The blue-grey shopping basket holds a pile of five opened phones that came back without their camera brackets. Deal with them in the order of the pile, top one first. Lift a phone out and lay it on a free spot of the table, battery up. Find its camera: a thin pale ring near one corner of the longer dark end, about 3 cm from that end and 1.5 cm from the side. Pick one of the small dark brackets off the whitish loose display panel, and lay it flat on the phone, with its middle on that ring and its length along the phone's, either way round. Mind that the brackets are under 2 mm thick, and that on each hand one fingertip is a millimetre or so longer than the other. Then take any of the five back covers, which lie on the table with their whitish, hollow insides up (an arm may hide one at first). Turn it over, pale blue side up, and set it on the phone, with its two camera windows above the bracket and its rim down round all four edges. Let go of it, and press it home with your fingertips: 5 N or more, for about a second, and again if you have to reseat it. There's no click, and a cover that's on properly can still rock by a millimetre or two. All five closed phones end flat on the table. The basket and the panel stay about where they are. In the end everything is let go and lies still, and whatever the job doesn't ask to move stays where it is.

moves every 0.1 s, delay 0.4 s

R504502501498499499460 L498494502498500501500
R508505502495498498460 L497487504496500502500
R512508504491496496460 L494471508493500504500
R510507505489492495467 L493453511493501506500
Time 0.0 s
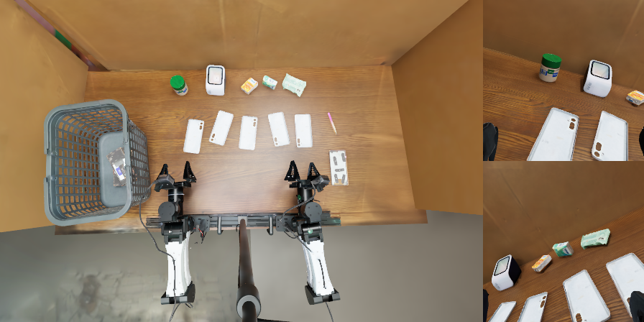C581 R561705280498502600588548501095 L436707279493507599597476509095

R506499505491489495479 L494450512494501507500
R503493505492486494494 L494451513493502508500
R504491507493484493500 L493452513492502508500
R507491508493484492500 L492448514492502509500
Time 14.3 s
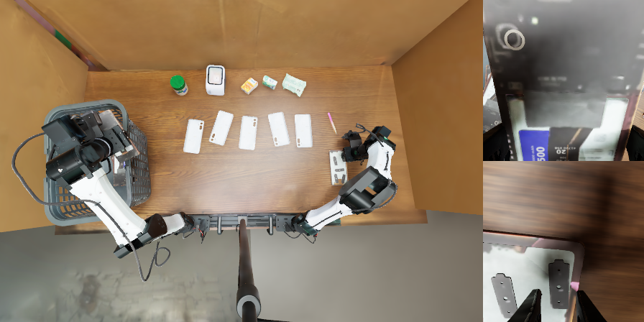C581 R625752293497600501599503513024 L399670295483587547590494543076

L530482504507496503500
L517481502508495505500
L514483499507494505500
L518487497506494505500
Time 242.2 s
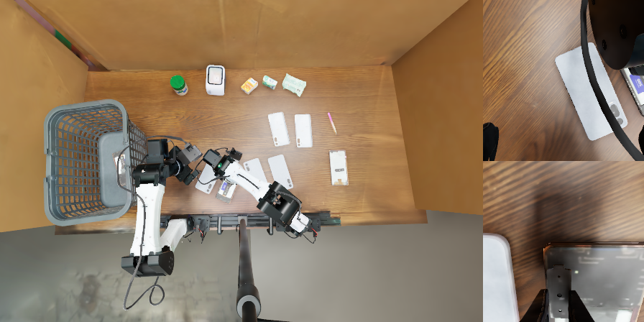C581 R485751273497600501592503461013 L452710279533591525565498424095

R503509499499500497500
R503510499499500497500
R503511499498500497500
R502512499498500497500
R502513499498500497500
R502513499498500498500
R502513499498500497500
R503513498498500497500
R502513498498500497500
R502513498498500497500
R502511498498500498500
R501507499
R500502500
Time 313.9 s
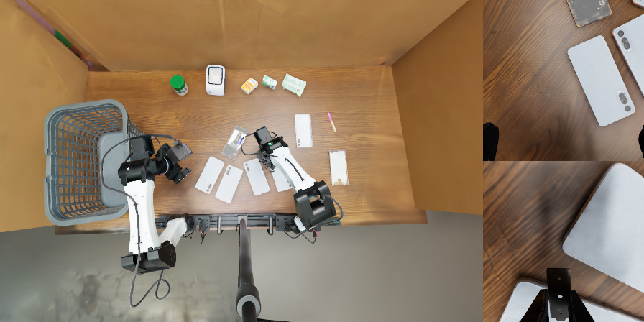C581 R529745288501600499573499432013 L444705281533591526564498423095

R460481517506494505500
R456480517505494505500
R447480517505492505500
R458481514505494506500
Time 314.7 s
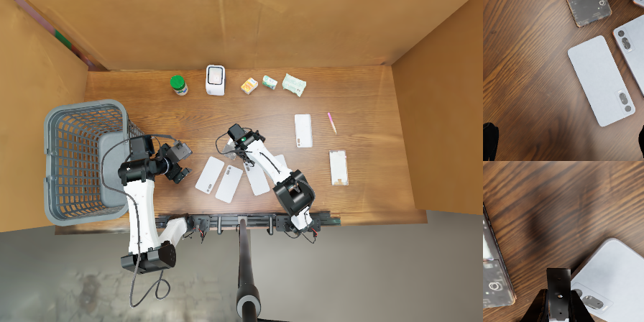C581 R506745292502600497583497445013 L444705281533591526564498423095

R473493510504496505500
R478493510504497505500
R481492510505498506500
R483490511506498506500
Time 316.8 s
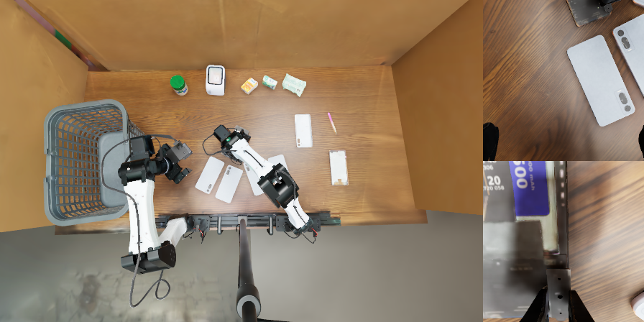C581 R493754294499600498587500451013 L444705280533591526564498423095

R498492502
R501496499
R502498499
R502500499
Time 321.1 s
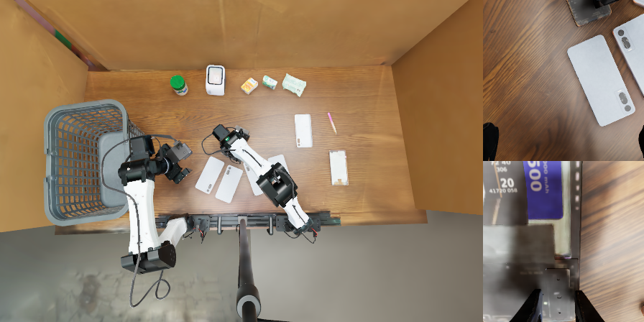C581 R492754296499600499588500452022 L444705280533591526564498423095

R495476504504500505500
R495476504504500505500
R495480503504500504500
R497488501502500503500
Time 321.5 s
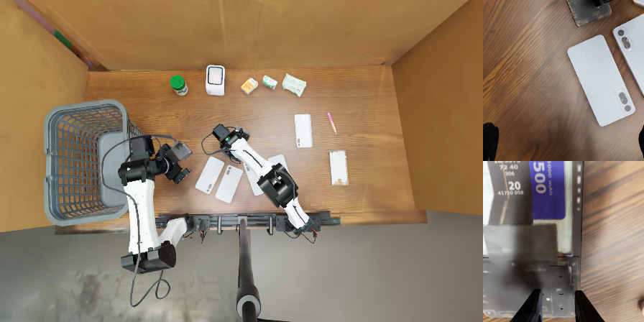C581 R492753296498600500588501452022 L444705280533591526564498423095

R499497500
hold
R499502498
R499502498
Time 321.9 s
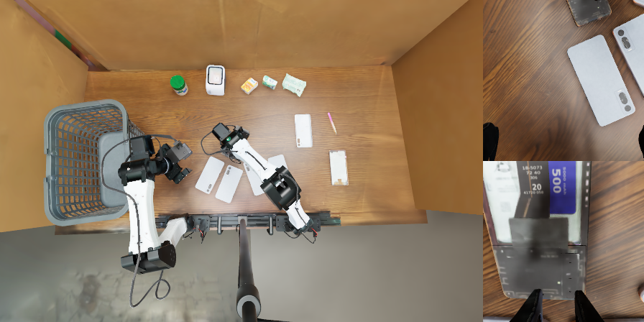C581 R491747297495600504588506452022 L444705280533591526564498423095

R499502499
R500502499
hold
R500502499
R500502499
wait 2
R512494503500498499540
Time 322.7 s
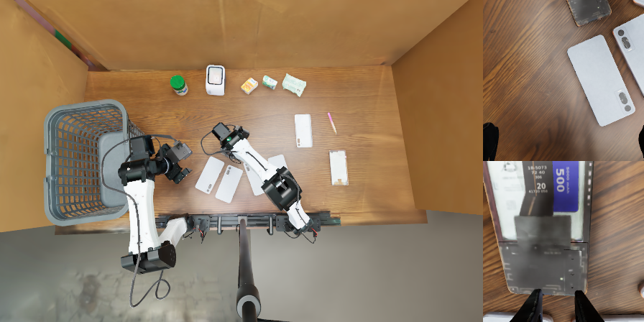C581 R490747297494600504588507452022 L444705280533591526564498423095

R523486507499496499540
R535486511499494499540
R543488514500493499534
R546494513500491498522
R532499505499492498506
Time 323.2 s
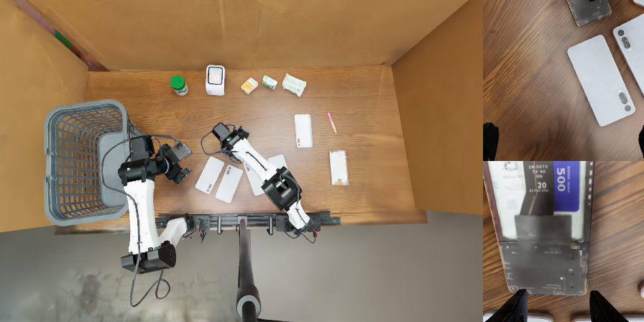C581 R491746298494600504588507453051 L444705280533591526564498423095

R532500505498491498500
R535499506498490498500
R542498509499490498500
R533497506499492498500
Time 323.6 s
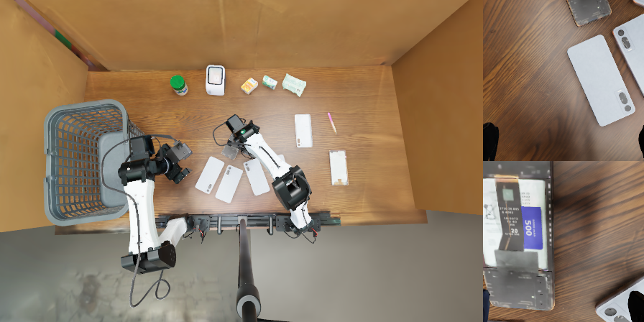C581 R504743303494600504590507457093 L444705280533591526564498423095

R532497505499491498500
R535498506499491498500
R542498508498490498500
R534498505498492498500
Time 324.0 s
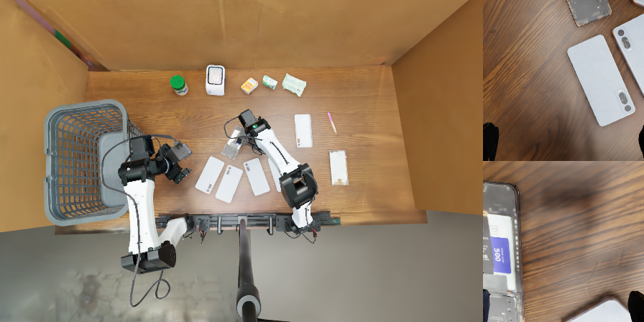C581 R514743307495600503593506463093 L444705280533591526564498423095

R532498505499491499500
R534497506499491499500
R540497508498490498500
R532497505499492498500
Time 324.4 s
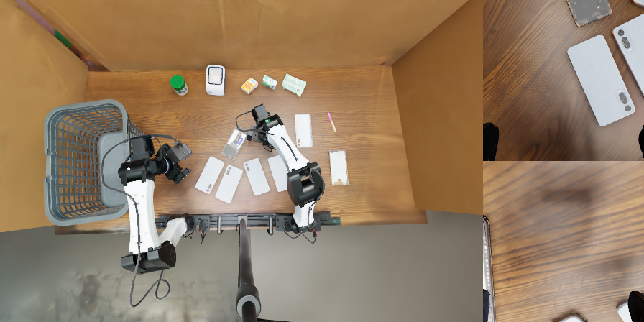C581 R525743310495600502595505468093 L444705280533591526564498423095

R530497509500491499500
R533496511500491499500
R540496515500490498500
R531497514500493499500
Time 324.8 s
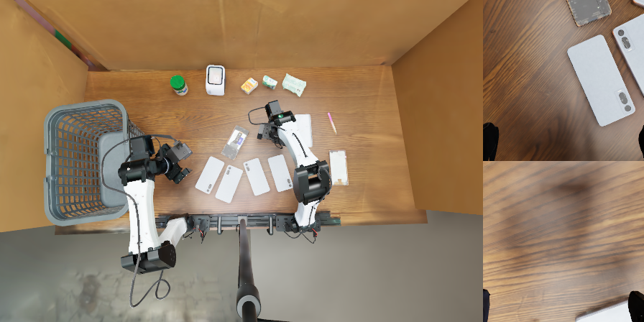C581 R537743313496600500597504474093 L444705280533591526564498423095

R530501513499491498500
R533505512497491498500
R540507514497490497500
R533508511498492498500
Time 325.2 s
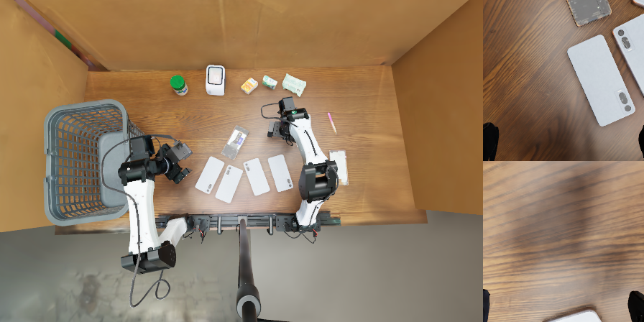C581 R548741316496600501598504480093 L444705280533591526564498423095

R532507510498492497500
R531506510497491497500
R533507511497492497500
R532508510497493498500
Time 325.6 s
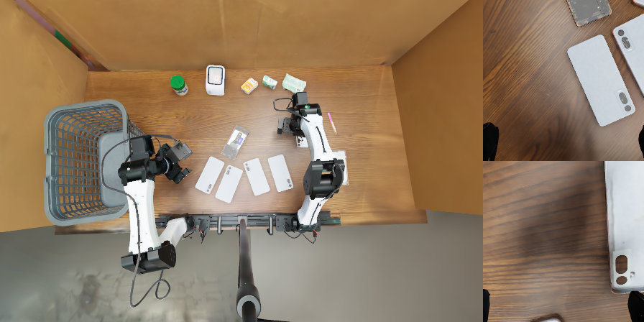C581 R558740320496600502599504487093 L444705280533591526564498423095

R524508507497494498500
R518511505497495498500
R515513504497495498500
R514515503497496498500
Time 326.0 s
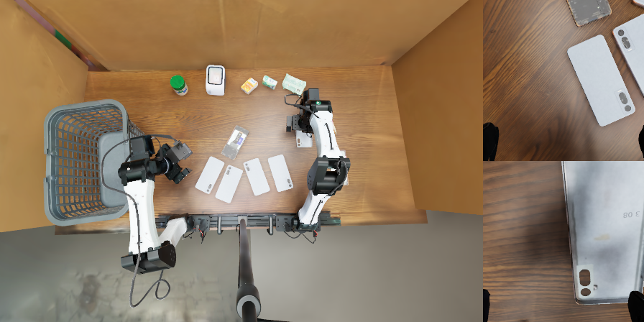C581 R567739323497600501600503493093 L444705280533591526564498423095

R514515502497497498500
R513514502497498498500
R512513504497498498500
R512513505498498498500
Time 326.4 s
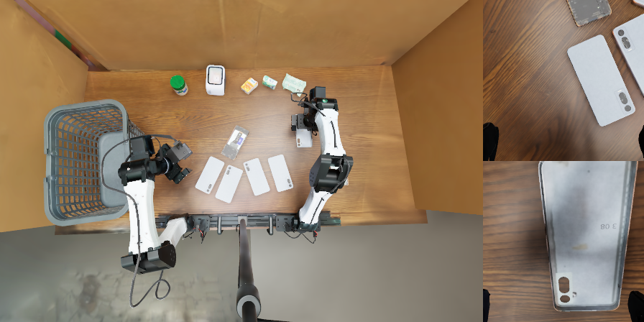C581 R572740325498600501600502498093 L444705280533591526564498423095

R512513504
R510511502
R508510503
R506510503
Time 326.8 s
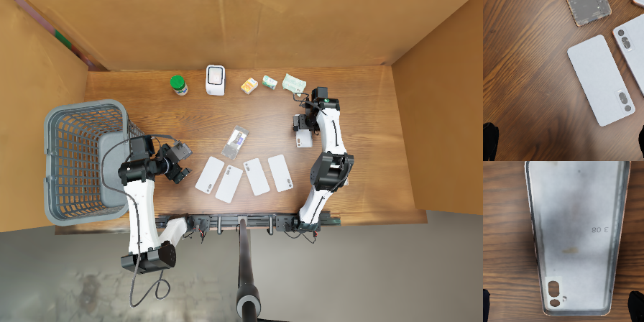C581 R574742325498600500600502500093 L444705280533591526564498423095

R506510503
R506509503
R506509503
R505508502
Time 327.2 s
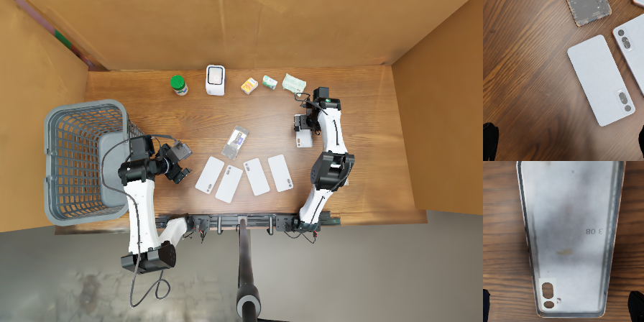C581 R576743325498600499600502501093 L444705280533591526564498423095

R503504501
R501501501
hold
hold
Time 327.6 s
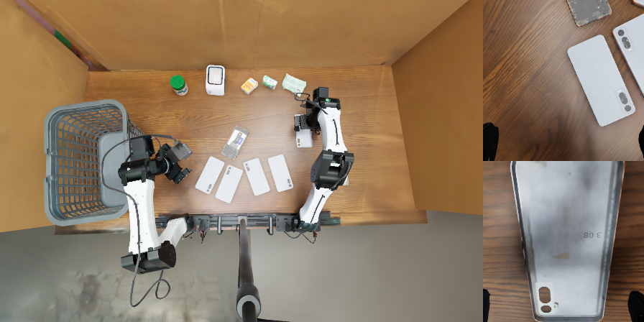C581 R576745325499600498600501501093 L444705280533591526564498423095

hold
R500502499
R501504498
R501509494
R502515489498499501500
R501519483496498501500
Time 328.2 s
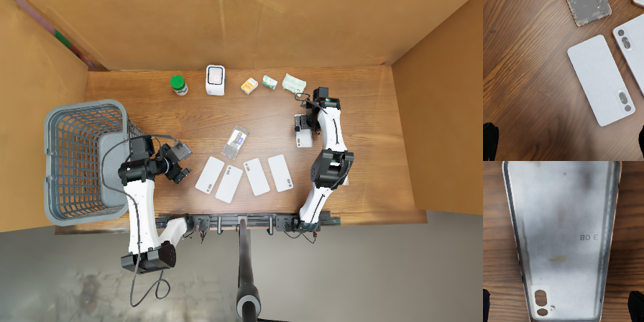C581 R577745325500600498600500501093 L444705280533591526564498423095

R501517483496498501500
R499512486497499501500
R498510488
R498509489
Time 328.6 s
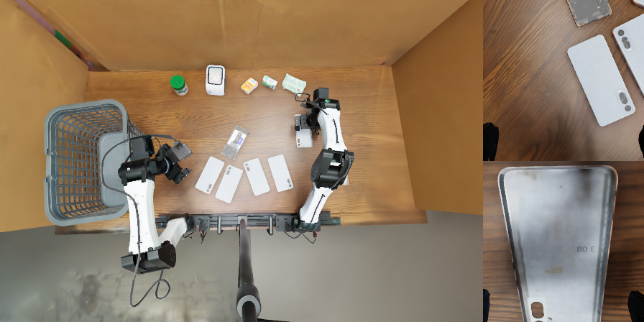C581 R578748327500600501600500501093 L444705280533591526564498423095

R498509489
R498510489
R498512489497500501500
R498512489497500501500
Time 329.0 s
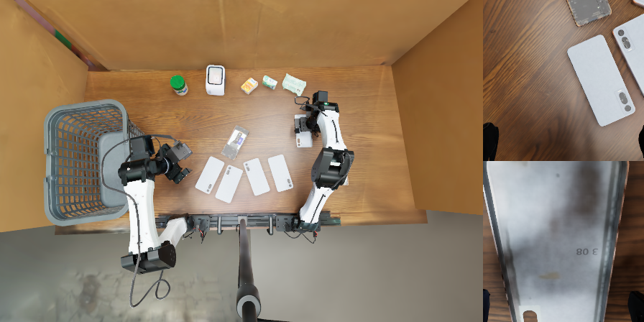C581 R578751325500600500600500503093 L444705280533591526564498423095

R498510488496500501500
R498509487496500501500
R498509488496500501500
R498509487496500501500
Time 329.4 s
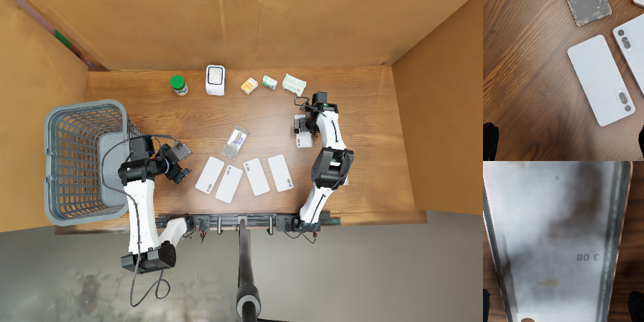C581 R578753326500600501600500503093 L444705280533591526564498423095

R498508488496500501500
R498508488496500501500
R498505491497500501500
R499503494
R499501497
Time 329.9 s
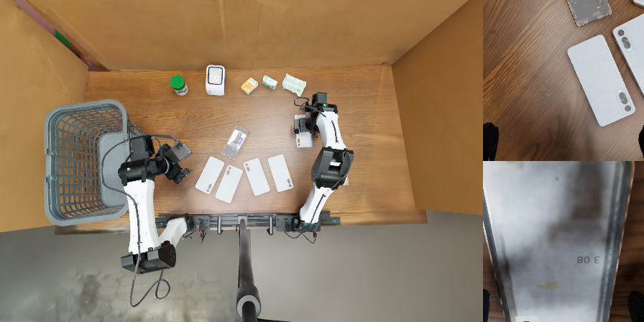C581 R578754325500600501600500503093 L444705280533591526564498423095

hold
hold
hold
R499499499500500500495
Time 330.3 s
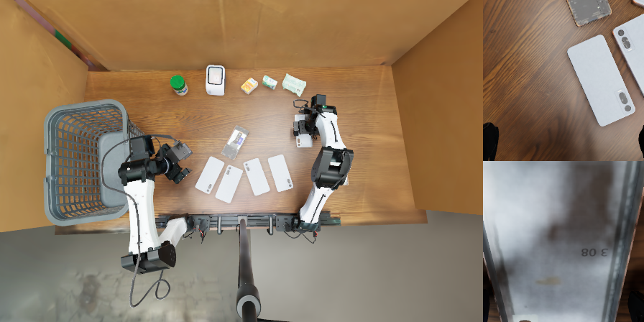C581 R578755323500600498600500503093 L444705280533591526564498423095

R500499499500500500495
R500499499500500500492
R500498500500500500492
R500498500500500500492
R500498501500500500492
R500498502501500500492
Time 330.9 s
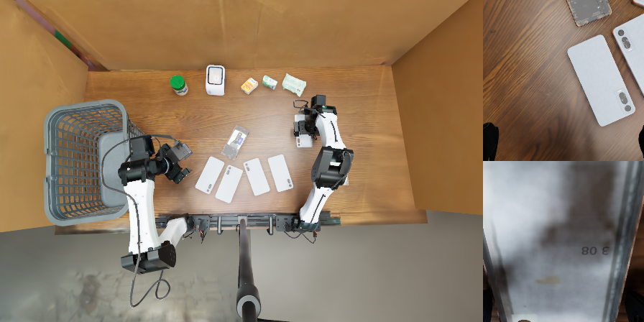C581 R578756323500600498600500503088 L444705280533591526564498423095

R500498502501500500495
R500498501500500500495
R500498501500500500506
R500498502
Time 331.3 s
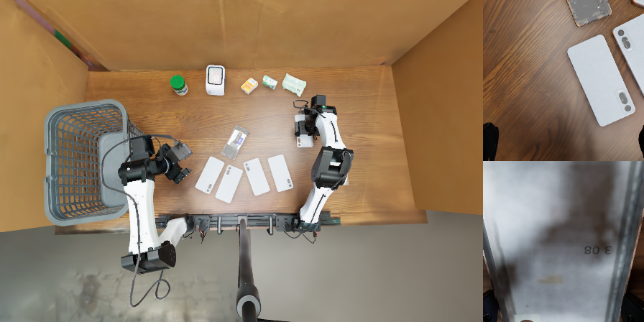C581 R578756323500600498600500503081 L444705280533591526564498423095

R500498502
R500498502
R500498502
R500498502
R500499503
R500499503
R500499503
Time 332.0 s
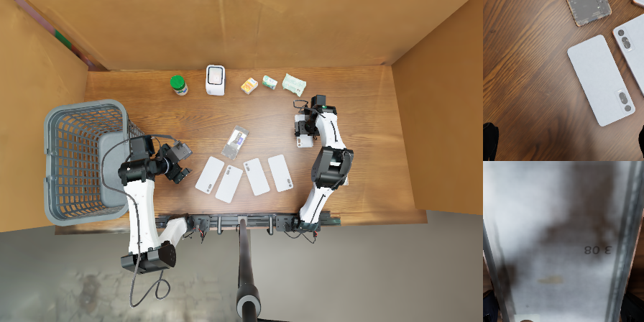C581 R578756322500600498600501503081 L444705280533591526564498423095

R500499502
hold
hold
hold
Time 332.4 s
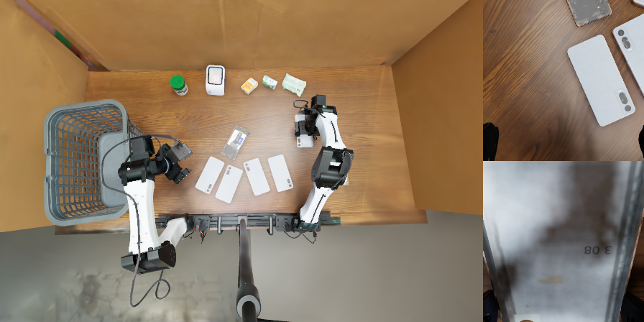C581 R578755322500600498600501503081 L444705280533591526564498423095

hold
R500491503503500499500 L502499500500498498500
R501482506505500499500 L504498499500497496500
R500473505505500500500 L508497498501495490500
R499464504505500500500 L513496498501493485500
R493453501507501505500 L517495498502492481500
R487448497508501510500 L519494498502491480500
R487458498507501510500 L516494498501494484500
R480467493508501516500 L517493498501494483500
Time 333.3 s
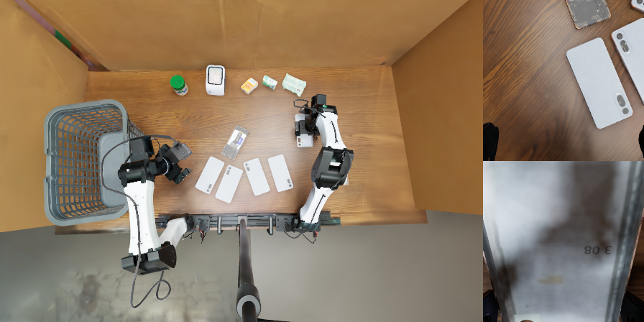C581 R578754323500600498600500503081 L445705280536589527566496425095

R473474486508501521500 L518493499501494481500
R466476476508501526500 L520493497501493478500
R462476475509501528500 L522492497502494477500
R458476473510499529500 L524491496502495476500
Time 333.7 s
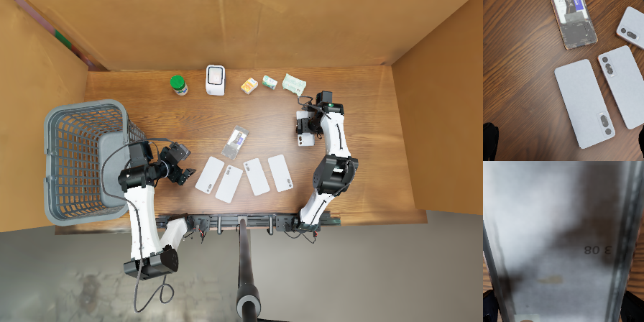C581 R576742322493600503600507502081 L448704280546583532571488430095

R456476472510498530500 L524489496501495475500
R455476472510497530500 L524489496500496475500
R455475472511497529500 L525489495500497475500
R466480478508497523500 L519491495499499481500
